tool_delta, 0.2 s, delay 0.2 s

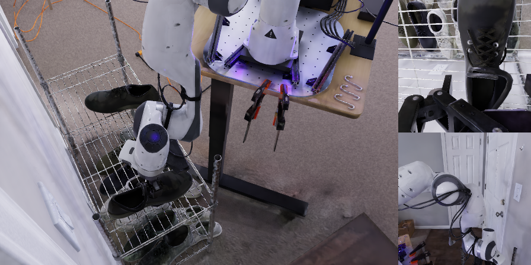R -169 1044 556, -18 97 18, 43 24 -87, 87. Camera 863, 0 81 58, 100 0 0

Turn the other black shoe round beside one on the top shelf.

R495466511503505520501
